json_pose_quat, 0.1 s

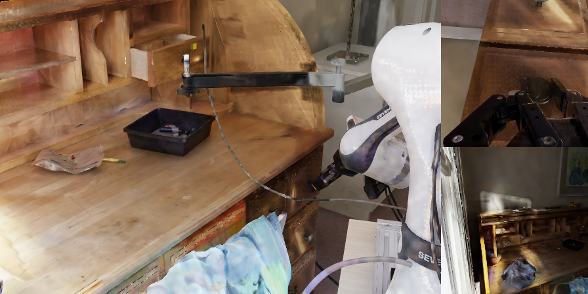R 228 -591 66, 60 -32 -73, 35 93 -11, 33. Camera 108 661 715, 26 -88 -40, -96 -28 0
{"arm": {"position": [0.228, -0.591, 0.066], "rotation": [0.346, 0.149, 0.919, -0.117], "gripper": 0.033}}

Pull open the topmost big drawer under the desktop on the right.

{"arm": {"position": [0.196, -0.576, 0.066], "rotation": [0.324, 0.151, 0.928, -0.107], "gripper": 0.000}}
